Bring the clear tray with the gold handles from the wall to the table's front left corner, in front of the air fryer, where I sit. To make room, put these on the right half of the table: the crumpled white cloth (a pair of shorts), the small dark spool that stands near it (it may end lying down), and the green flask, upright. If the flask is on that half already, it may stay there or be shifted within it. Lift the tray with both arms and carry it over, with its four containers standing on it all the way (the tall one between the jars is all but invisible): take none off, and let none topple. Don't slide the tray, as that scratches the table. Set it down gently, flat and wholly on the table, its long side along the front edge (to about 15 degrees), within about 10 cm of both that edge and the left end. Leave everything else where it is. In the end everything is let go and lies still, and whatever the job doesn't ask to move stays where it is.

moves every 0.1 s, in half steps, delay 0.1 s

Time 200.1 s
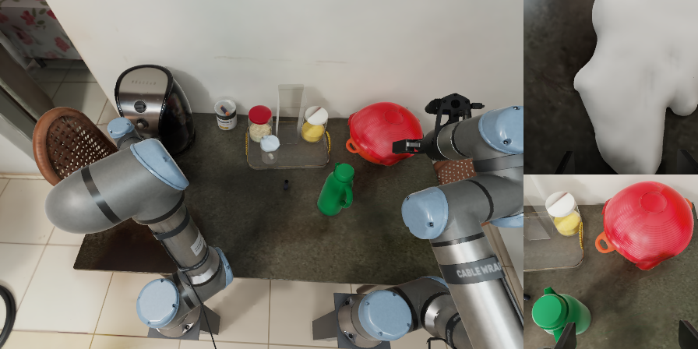C558 R595655368502587549600500496088 L382752402500600500409500542087

L494544502
L496536500
L498530500
L500522500
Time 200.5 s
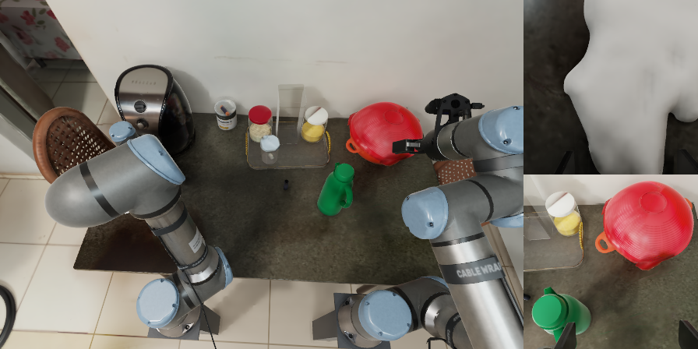C558 R595655368502587549600500496088 L382757402500600500409500542087

L500518500
L500512500500500500488
L500508500500500500488
L500504500500500500478
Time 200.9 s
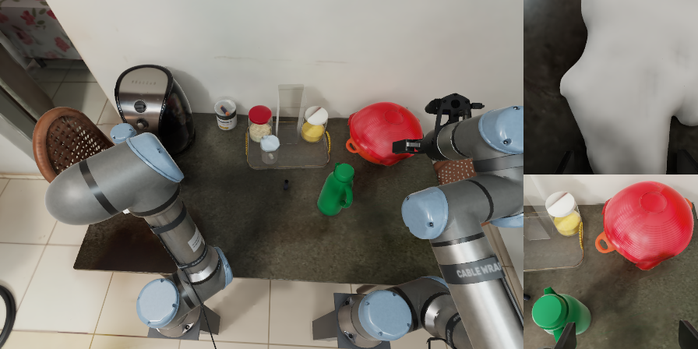C558 R595655368502587549600500496088 L382759402500600500409500542087

L500500500498500500478
L500496500498500500479
L502492498498500500484
L502488498498500500483
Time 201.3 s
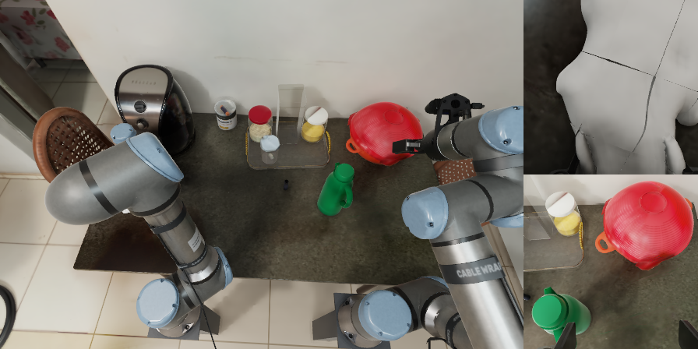C558 R595655368502587549600500496088 L381759402500600500409500542071

L502484500500500500483
L502482500500500500475
L500482500500500500478
L500482502500500500460
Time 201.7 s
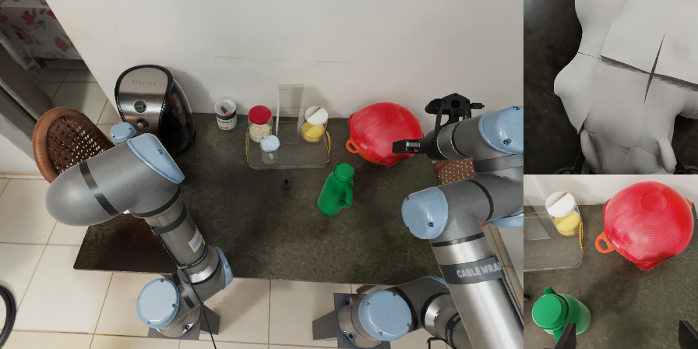C558 R595655368502587549600500496088 L382758402500600500409500542063

L500482502500500500460
L500480502500500500460
L500478502500500500460
L500472498500500500460
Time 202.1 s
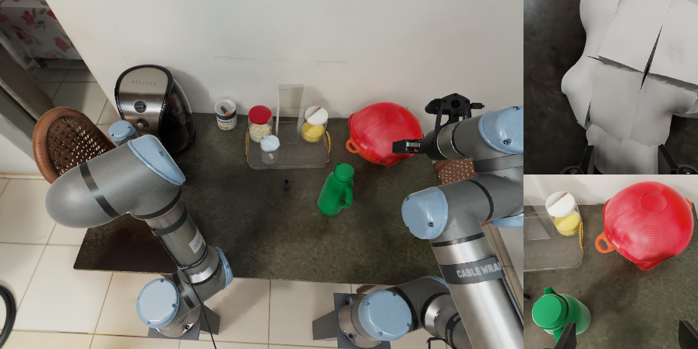C558 R595655368502587549600500496088 L382756402500600500409500542052

L500464494500500500460
L499458492500500500460
L499454488500500500460
L499452488500500500469
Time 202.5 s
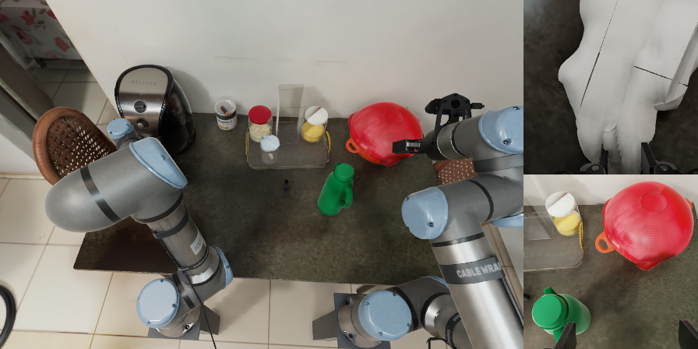C558 R595655368502587549600500496088 L382752401500600500409500542028

L497450486500500500475
L497460490500500500475
L497460484500500500475
L498462480
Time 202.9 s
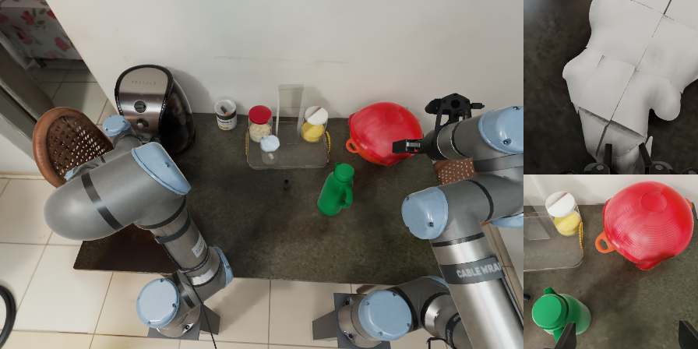C558 R595655368502587549600500496088 L382747400500600499409500542025

L498462476
L498460472
L500460470
L500460470
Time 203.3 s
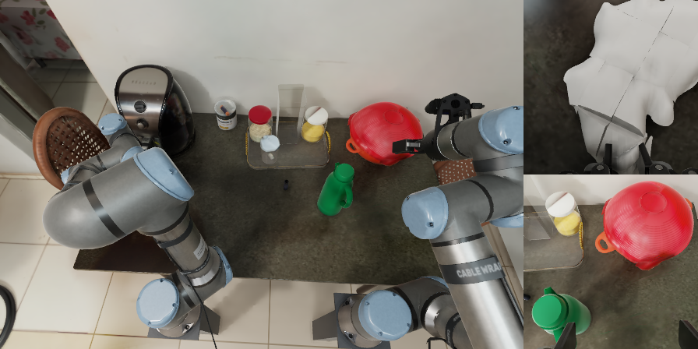C558 R595655368502587549600500496088 L381743397500600500409500542025

L500468476
L501478482
L499486490
L500492494
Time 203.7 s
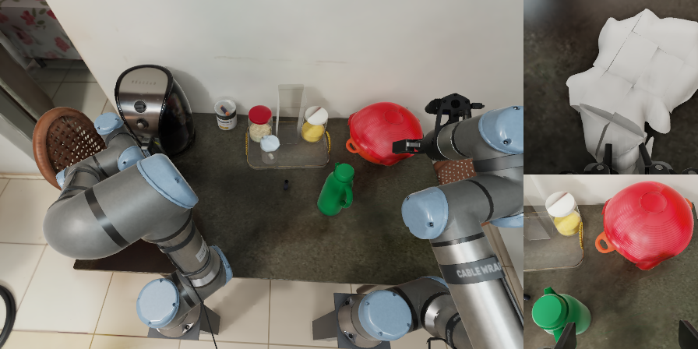C558 R595655368502587549600500496088 L381739394500600500409500542025

L500496498
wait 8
L506498502502502500490
L527498510502510500490
L560496519502522500490
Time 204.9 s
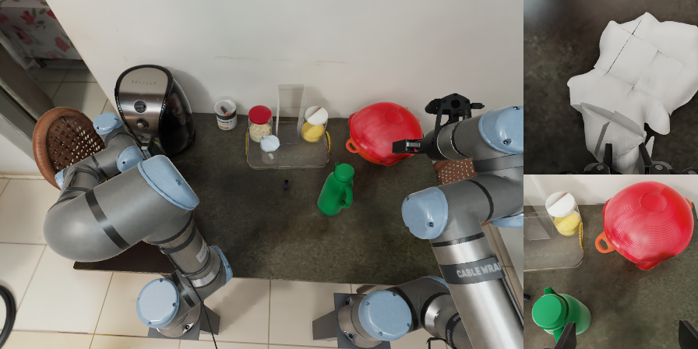C558 R595655368502587549600500496088 L381738394500600500409500542025

L603494530500538500490
L647492536500556500490
L692490538500572500490
L733486533500586500490
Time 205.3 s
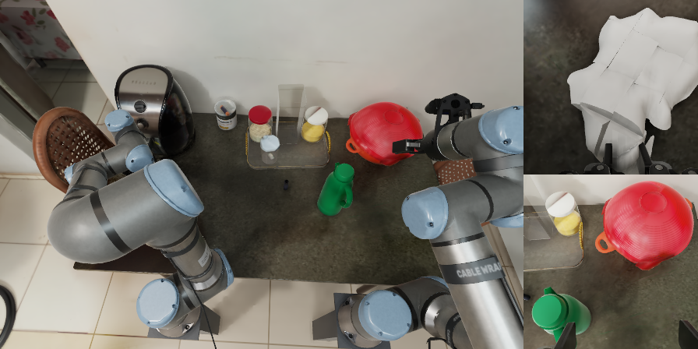C558 R595655368502587549600500496088 L395737398500600500418500557025

L769484522500600500490
L716488510500580500490
L736488493500588500490
L759486473500596500490
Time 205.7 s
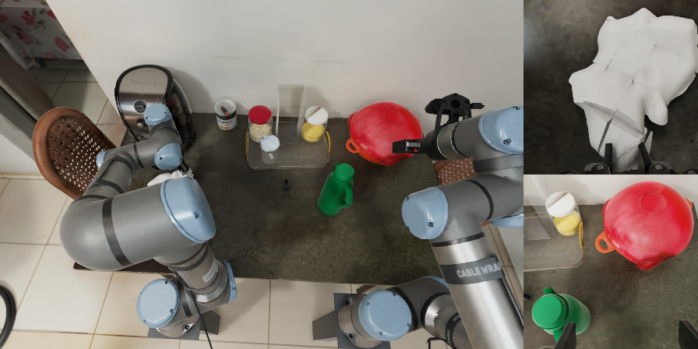C558 R595655368502587549600500496088 L420736401500600500441500581025

L708490471500578500490
L739488450500590500490
L759486423500602500490
L709488433500582500490
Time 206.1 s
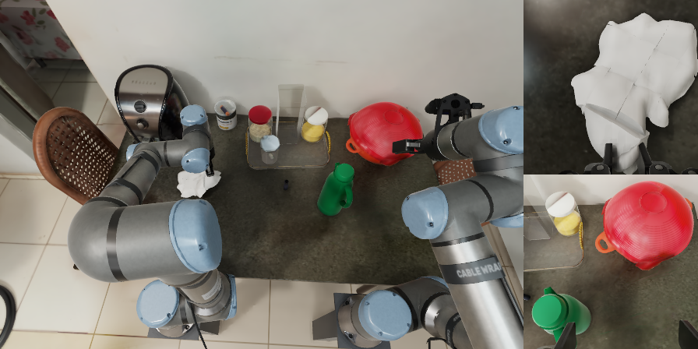C558 R595655368502587549600500496088 L451734397500600500478500598025

L731486405500594500490
L743486376500602500490
L694488394498584500490
L706488365498594500490
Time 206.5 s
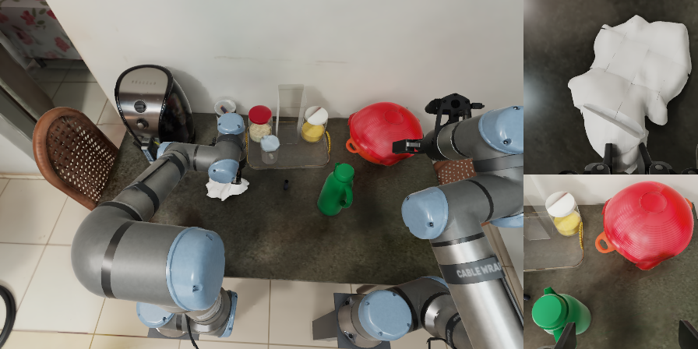C558 R595655368502587549600500496088 L480732386500600500518500598024

L708486340500600500490
L664488368500580500490
L666486344500586500490
L660486326500588500490
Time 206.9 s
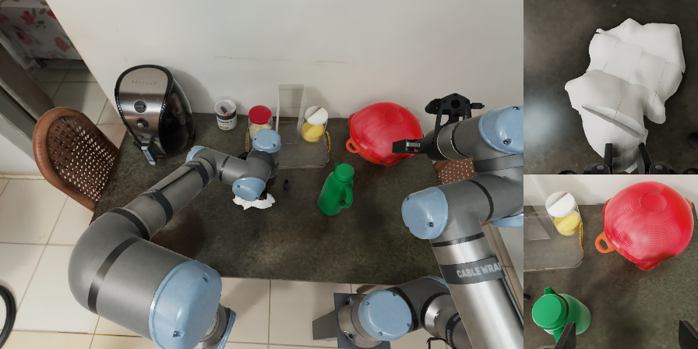C558 R595655368502587549600500496088 L502730369500600500552500585024

L657486306500594500490
L646486297500596500490
L626488303500590500490
L602490323500578500490
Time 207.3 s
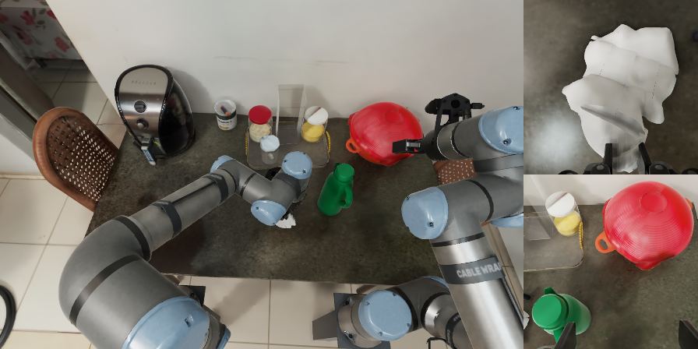C558 R595655368502587549600500496088 L521729347500600500581500559024

L576492351500564500490
L551494389500546500490
L530498427500530500490
L517498458500518500490
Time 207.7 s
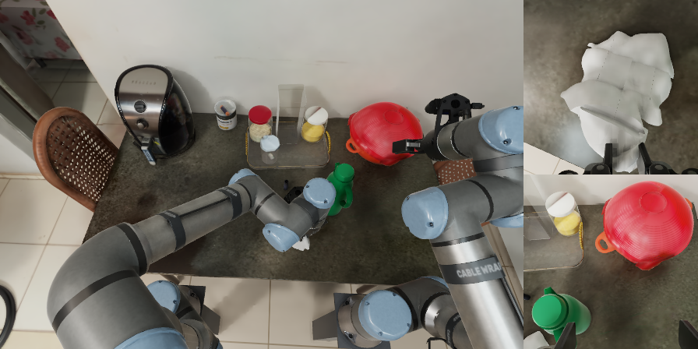C558 R595655368502587549600500496088 L529728331500600500592500539024

L508500477500510502490
L503500488
L502500494
hold
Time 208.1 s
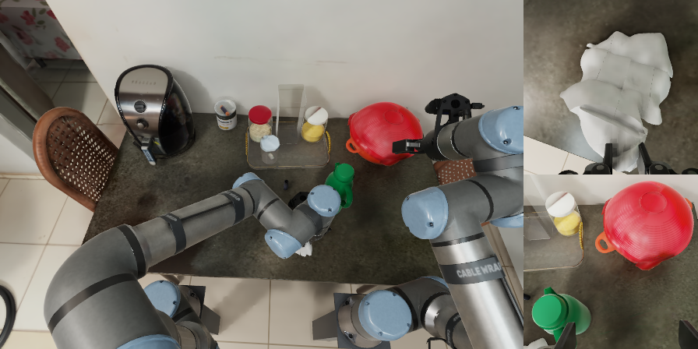C558 R595655368502587549600500496088 L531727328500600500594500534024

hold
hold
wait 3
L498512500
L498524498
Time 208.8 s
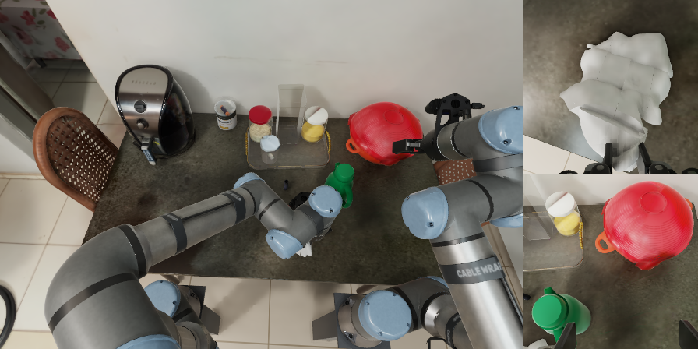C558 R595655368502587549600500496088 L531728327499600500594500533024

L498536498
L498544496
L498548496
L500550496
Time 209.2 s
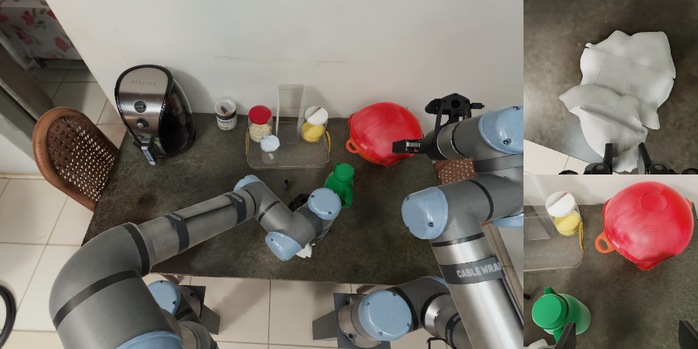C558 R595655368502587549600500496088 L531732327500600500594500533024

L500552496
L500548496
L500548496
L498548496
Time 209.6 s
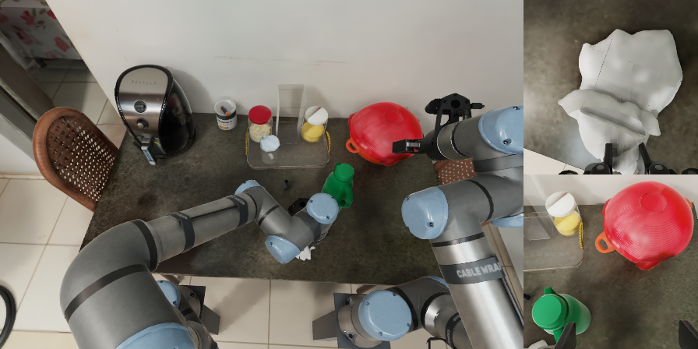C558 R595655368502587549600500496088 L531737327500600500594500533024

L498550496
L498552494
L498552494
L495554492
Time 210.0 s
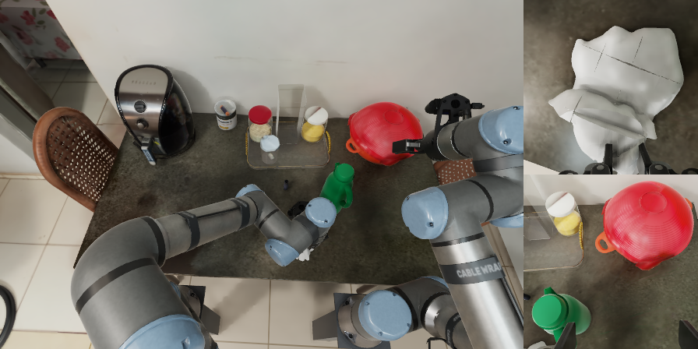C558 R595655368502587549600500496088 L531742327500600501594499533024

L493556493
L500500500500500500490
L500500500
L502492504
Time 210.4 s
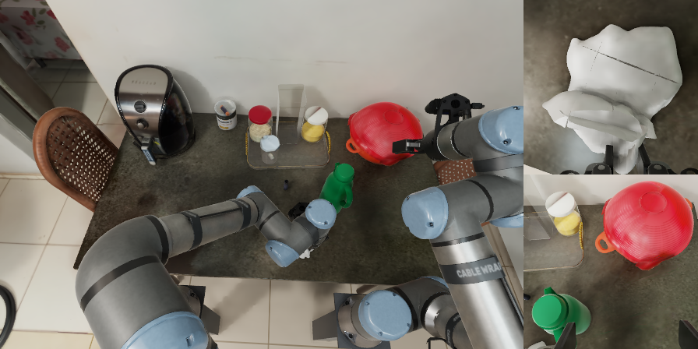C558 R595655368502587549600500496088 L532743327501600501594499533023

L502492502
L500494502
L500494502
L500496500
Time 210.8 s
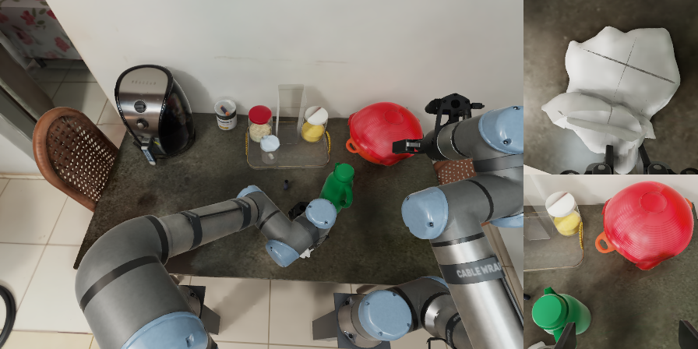C558 R595655368502587549600500496088 L532742327501600501594499533023

hold
hold
hold
hold
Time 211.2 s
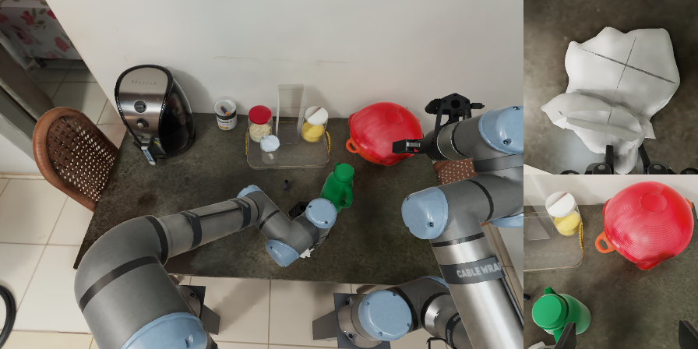C558 R595655368502587549600500496088 L532742327501600502594498533023

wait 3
L495498510
L492496521496498502490
L489496531
L487496539
L491498531498500502540
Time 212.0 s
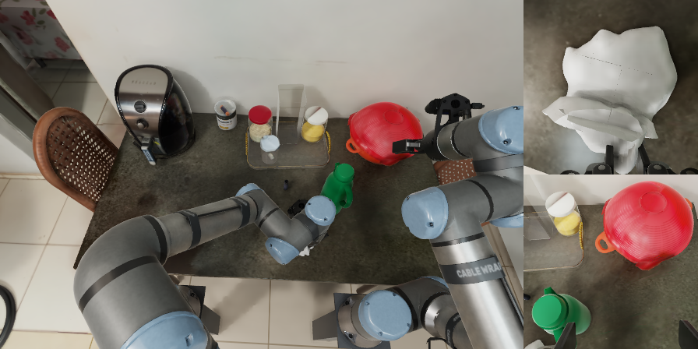C558 R595655368502587549600500496088 L531741330501600501594499534023

L492500523498500500540
L495500512500500500540
L499500508500500500540
L500500504500500500540
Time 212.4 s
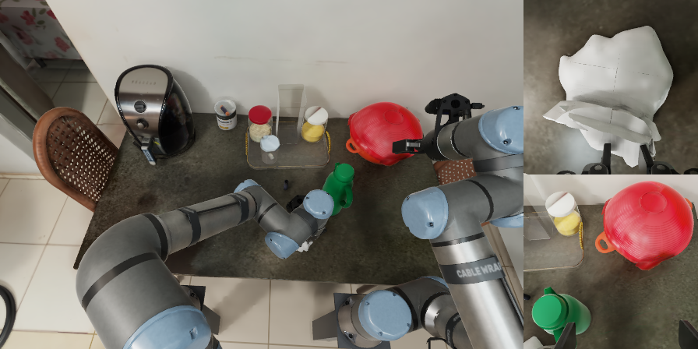C558 R595655368502587549600500496088 L530741332500600500594500534042

L500498502500500500540
L500498502500500500531
L500498502500500500525
L500486500500500500523
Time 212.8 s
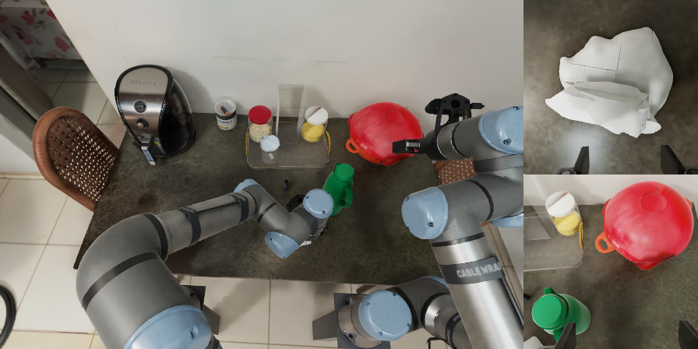C558 R595655368502587549600500496088 L530741333500600500594500534070

L500476500500500500512
L500466500
L500458500
L500454500
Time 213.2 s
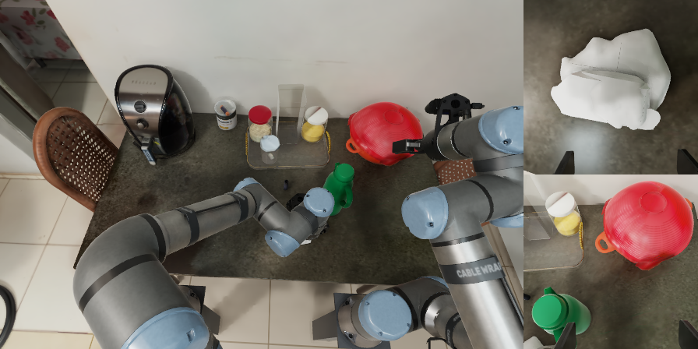C558 R595655368502587549600500496088 L530739333500600500594500534087

L500454500
L500454500
L500452498
L500454498
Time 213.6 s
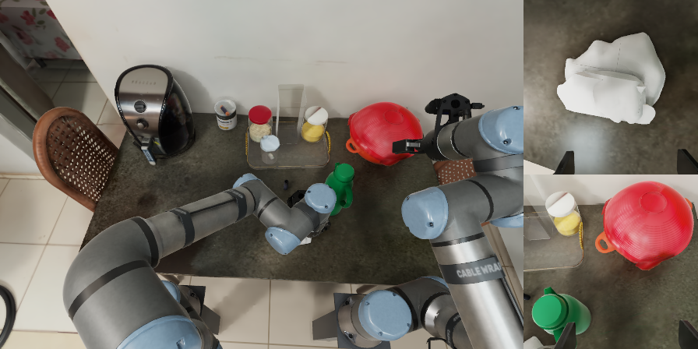C558 R595655368502587549600500496088 L530734333500600500594500534087

L500464498
L500476498
L500486498
L500492500
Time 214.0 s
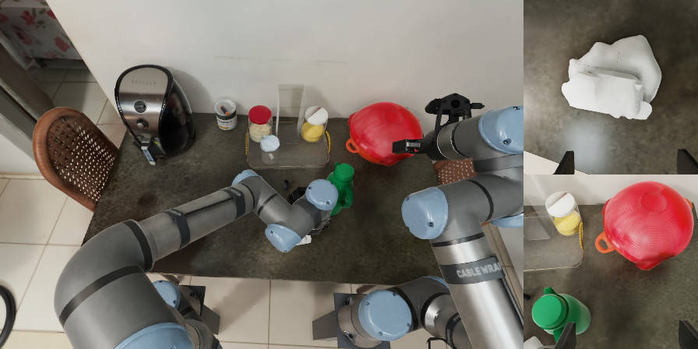C558 R595655368502587549600500496088 L530729333500600500594500534087

L500496500
hold
hold
hold
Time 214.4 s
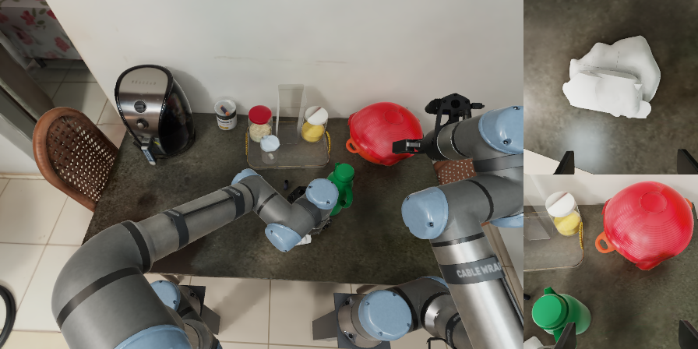C558 R595655368502587549600500496088 L530728333500600500594500534087

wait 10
L501500510
L501500538500502496500
L501500582499504492500
L497498639501508486500
L486498696504510480500
L466498750508514475500
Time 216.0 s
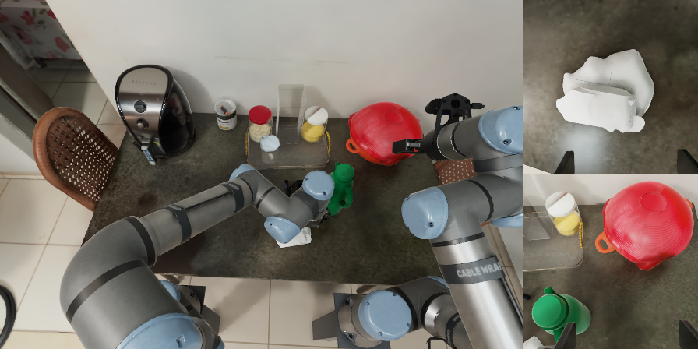C558 R595655368502587549600500496088 L530729341503600500595497532087

L467498707506512479500
L443498737510514479500
L413498764516514477500
L423498715515512483500
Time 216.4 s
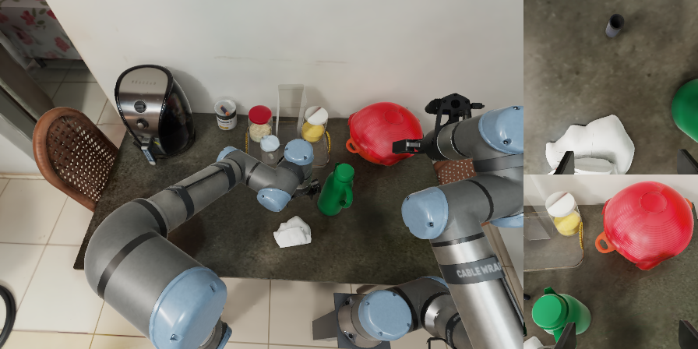C558 R595655368502587549600500496088 L525729372513599503596487526087

L390500746520514480500
L410498680515510487500
L375500711521512486500
L339500732525512486500
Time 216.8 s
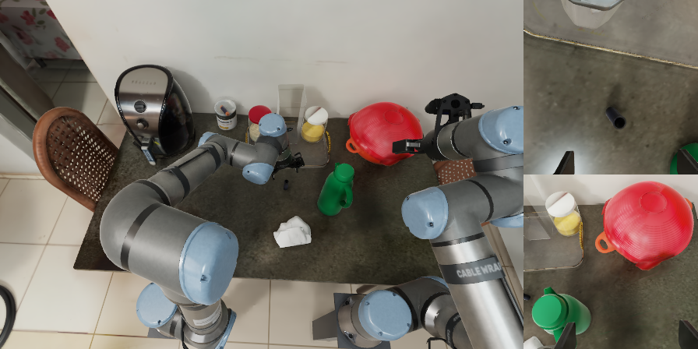C558 R595655368502587549600500496088 L515729395520598508596479520087

L363498688521510488500
L334498698525512490500
L317498692527512492500
L352498649524510496500
